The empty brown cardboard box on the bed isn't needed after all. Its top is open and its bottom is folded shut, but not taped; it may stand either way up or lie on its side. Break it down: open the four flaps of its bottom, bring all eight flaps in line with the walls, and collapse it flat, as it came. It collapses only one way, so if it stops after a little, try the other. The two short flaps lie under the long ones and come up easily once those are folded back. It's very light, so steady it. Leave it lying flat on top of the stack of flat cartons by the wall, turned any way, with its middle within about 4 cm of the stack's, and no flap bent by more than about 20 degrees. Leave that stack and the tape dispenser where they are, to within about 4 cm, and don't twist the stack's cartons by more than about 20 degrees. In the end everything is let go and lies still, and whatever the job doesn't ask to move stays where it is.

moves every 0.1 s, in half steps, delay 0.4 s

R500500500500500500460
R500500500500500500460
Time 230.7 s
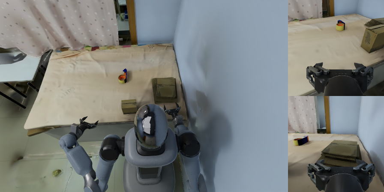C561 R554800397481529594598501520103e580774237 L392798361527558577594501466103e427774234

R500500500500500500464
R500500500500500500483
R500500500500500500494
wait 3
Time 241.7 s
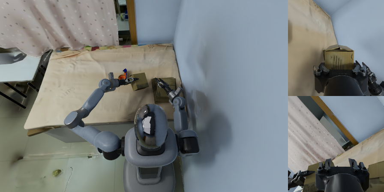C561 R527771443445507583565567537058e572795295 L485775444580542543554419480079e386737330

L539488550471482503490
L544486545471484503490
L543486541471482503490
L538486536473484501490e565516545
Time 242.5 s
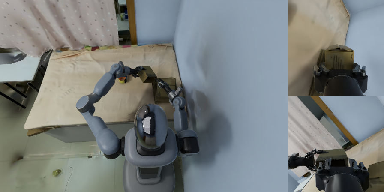C561 R527771443445507583565567537058e572795295 L500772460569562538556422528079e403729352

L519494506496496499490e535532509
L515494505496498499490e535538507
L516500501
L511500504496498499490
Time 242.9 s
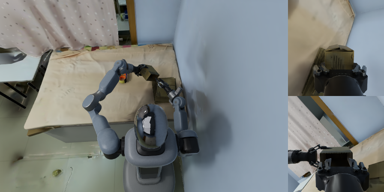C561 R527771443445507583565567537058e572795295 L505772462567565535554424537079e412734356

L509500504e530526504
L511496504498498500490e536532503
L512498500
L504502501
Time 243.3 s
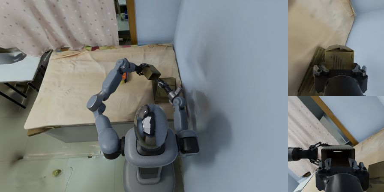C561 R527771443445507583565567537058e572795295 L509771463567566535553425540079e418739358

hold
hold
hold
L517498477
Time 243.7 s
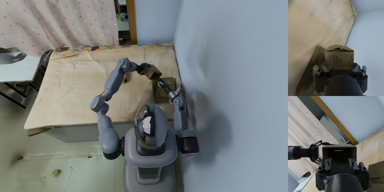C561 R527771443445507583565567537058e572795295 L510770464566566535553426541079e422742358

L534498451
L547496434e510552478
L531496457e521548484
L535492458
L534492448
L543492435
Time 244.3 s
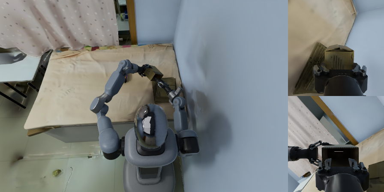C561 R527771443445507583565567537058e572795295 L515770457565567535553426542079e421746356

L528494459e517530487
L528496459e521532488
L537494446
L545492433
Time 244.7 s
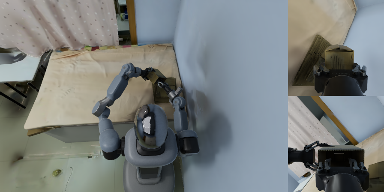C561 R527771443445507583565567537058e572795295 L522769447566566535552426542079e423753353

L531492457
L526496462
L526496458
L532496451
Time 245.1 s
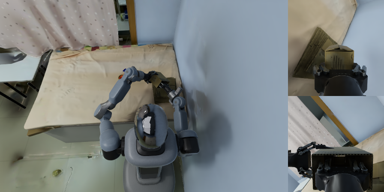C561 R527771443445507583565567537058e572795295 L528768437566566535552426542079e425758350

L531496455
L535498456494510497490
L527498466491514494490
L508500489486520489490
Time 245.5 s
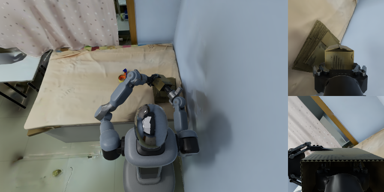C561 R527770443445507583564567537058e572795295 L532768431565567536552426542079e426760349

L501502504483524484490
L493506517482520486490
L495506513484520489490
L496502511491508494490
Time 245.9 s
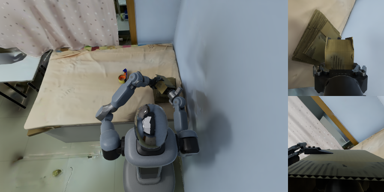C561 R527770443445507583565567537058e572795295 L538767423571566526553426541079e427761349

L496502509498498500490
L498498498511486508490
L501494494518476514490
L508490481522476514490
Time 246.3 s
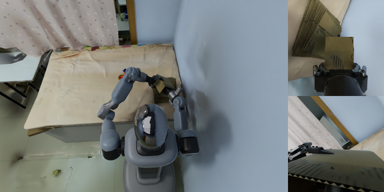C561 R527771443445507583565567537058e572795295 L538768424579561507553426541079e430760351

L507490483522476514490
L508490481522476514490
L509490483522476514490e481484504
L510492481522476514490e479474512
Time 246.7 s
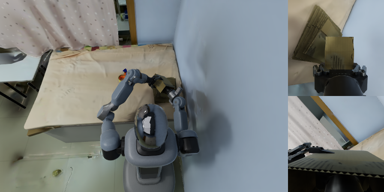C561 R527771444445507583565567537058e572795295 L536768426572565523553427543079e429761349

L505492487521478516490
L509492485516486511490
L510494490511492506490
L505496495e484468517
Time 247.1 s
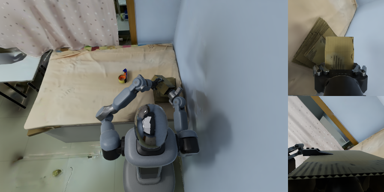C561 R527771443445507583565567537058e572795295 L536768424557568546552426543079e427762348

L503496496500500500490e475462516
L484494519493512495490
L475496534484524487490
L453502562484518487490
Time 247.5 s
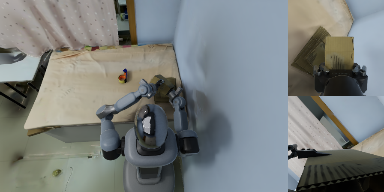C561 R527771443445507583565567537058e572795295 L538768422547566558553426542079e426758351

L455510567486514489490
L460510560489512492490
L459508563491508494490
L463508566493506495490e525508509
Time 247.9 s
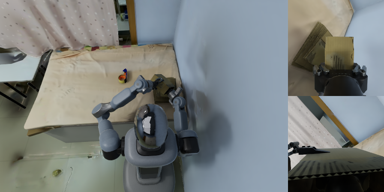C561 R527771443445507583565567537058e572795295 L534766427559567545554426540079e421754351

L473506548497502495490e530518504
L474508542
L466508550
L469500545
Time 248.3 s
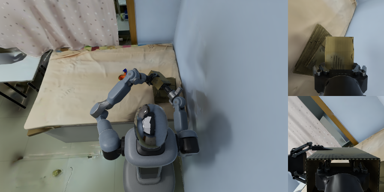C561 R527771443445507583565567537058e572795295 L528768437565567536554426540079e420753351

L469496545e518496512
L464498552e524492515
L467500543
L462494540
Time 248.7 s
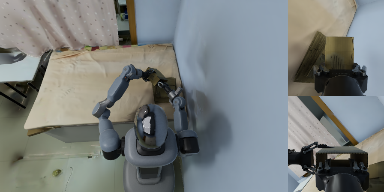C561 R527771443445507583565567537058e572795295 L521770447566567535553426541079e423754352

L457482545
L462484538
L468468510
L466450487
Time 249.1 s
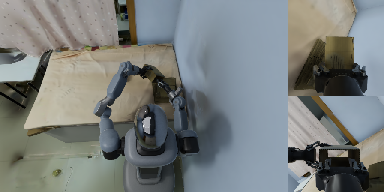C561 R527771443445507583565567537058e572795295 L514769456566566534553426541079e425751355

L481444472
L506456458
L519472453
L509488473e503512494
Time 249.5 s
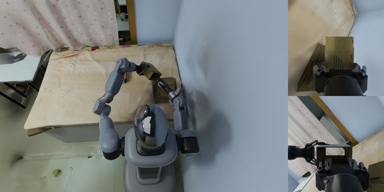C561 R527771443445507583565567537058e572795295 L507763459566567534553426542079e424748356

L508492481e507512495
L515496476
L519496475
L514496480
